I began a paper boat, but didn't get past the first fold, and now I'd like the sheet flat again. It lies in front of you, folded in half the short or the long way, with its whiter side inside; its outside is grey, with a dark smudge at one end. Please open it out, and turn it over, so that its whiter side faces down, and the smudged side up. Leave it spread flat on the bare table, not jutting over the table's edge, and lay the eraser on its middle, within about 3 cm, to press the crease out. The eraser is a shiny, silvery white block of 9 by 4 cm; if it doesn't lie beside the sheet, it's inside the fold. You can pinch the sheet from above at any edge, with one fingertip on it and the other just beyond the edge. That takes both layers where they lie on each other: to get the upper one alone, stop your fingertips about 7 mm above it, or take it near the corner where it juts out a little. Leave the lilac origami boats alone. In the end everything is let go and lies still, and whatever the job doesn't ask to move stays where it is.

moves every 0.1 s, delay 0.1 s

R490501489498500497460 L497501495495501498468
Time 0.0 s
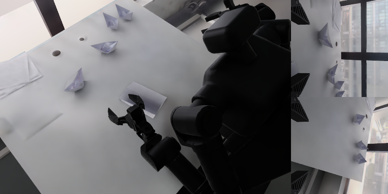C558 R577722508424560525533502594108e658702415 L466722384437526574576500565108e563697272

R481502477497501495460 L494502490491503497468
R475500471497500494460 L492498487489504497473e472491479
R483499481498500496460 L494498491493502498487e475491481
R482498482499500496460 L495497492493503499500
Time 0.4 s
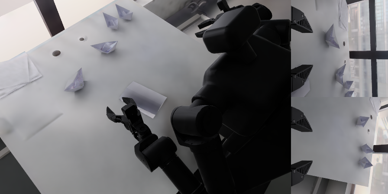C558 R571723499428566523534504594066e657703416 L463723380441537572578504562077e556696267

R480501478498501494460 L495502489490503496500
R474499472497500494472 L491498487489503498500
R482498482499500497485 L493495493493503500500
R481497482499499497494 L493497492493503499500
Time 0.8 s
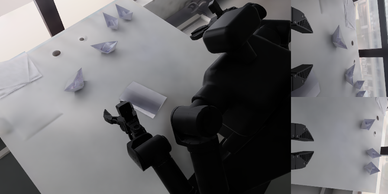C558 R563724490434572521536505593023e653704422 L461725376446549569581508558076e548695264

R481502478 L493499489491503496500
R482497483498500497500 L493496493494501499500
R484499480496501494500e517468555 L492495494494502500500e477498497
R493498491497503493500e519465557 L496499495495502498500e479496496
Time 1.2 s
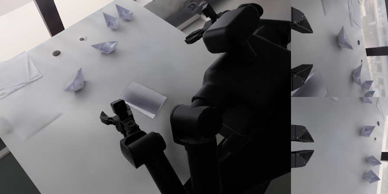C558 R556725483435573519534506594020e651704426 L460725372451559565584510554076e540695264

R486495480496503491500e507467562 L490497491493502499500
R480491471495503491500e503461567 L493501488490503497500
R475490463494503490500e503450573 L489498487489503498500
R483492467494503490500e505451564 L491497493494502499500
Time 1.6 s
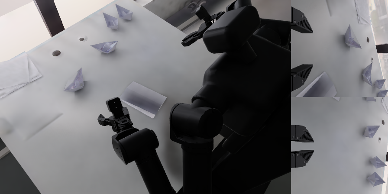C558 R550726479438576519535505593020e653697438 L458726368457569559586513549076e529694263

R486498466492505487500e497450562 L491496493494502499500e471491499
R486504465492504486500e485457557 L494501489490503496500e462486500
R483507466494502488500e474471545 L487499485488503498500
R487504480498500494500 L490498491493502499500
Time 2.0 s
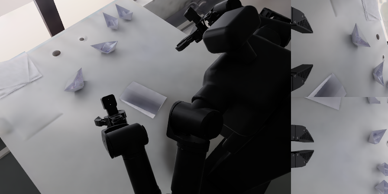C558 R542724466449585515541508591020e650683458 L456726364463577551589514543076e516691264

R484502480498499496500 L492498493494502498500
R480501476497500494500 L494500489491503496500e467479502
R475500470496500494500 L490499488489503497500e461466497
R481499480497500497500e472497513 L491500490492501499500
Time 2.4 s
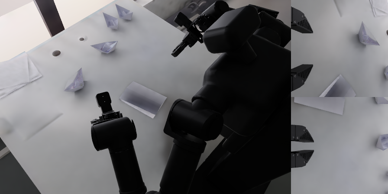C558 R536726457457589513542508590020e639682465 L454726360468585543591515538076e504685265

R481499479497500497500e473495512 L492501490492502498500
R481500478498500494500 L495502489490503496500e474465499
R475501469496499494500 L490501486489503496500
R482500480497500497500 L493502490493502497500
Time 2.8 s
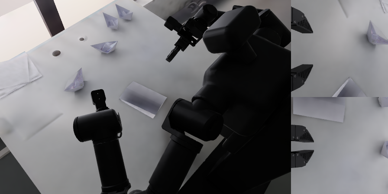C558 R528726448463593509544509589020e625683468 L451727355473591532593516532076e492672265

R483500479497500497500e472491508 L494502490493502498500
R480501476497501494500e465480515 L494502488490503497500e480455504
R476500472497500493500 L492501486488503496500e477447507
R484499483499499496500 L494503489492502497500
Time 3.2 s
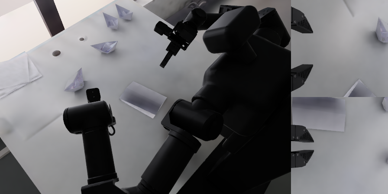C558 R520726438470595504546510588020e611682470 L448727351478595522595516526076e485659266

R484500482499499496500 L499503496497501498500
R480501476497501494500e463483503 L501502499
R476500472497500494500
R484499483498500497500
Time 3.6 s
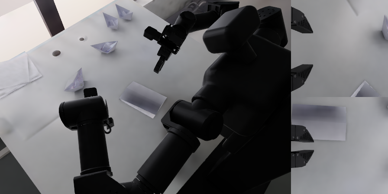C558 R513727429477597501547510587020e597677471 L447727349481597517596515524076e482653268

R485500482498500496500
R481501476497501494500e464484494
R477500473497501494500e461483491
R484500483499500496500
